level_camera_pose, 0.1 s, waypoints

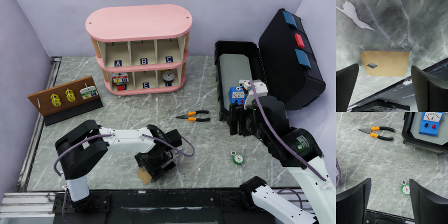R 238 677 390, -18 58 79, 98 0 22, 54. L -58 946 300, -2 100 -1, 64 0 -77, 75. Camera 961, 2 85 52, 100 -2 0
R559669348482558579598500522054 L485736325498600499564500423075

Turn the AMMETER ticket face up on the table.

R560669347483558579598500521054 L486737325498600499564500423077
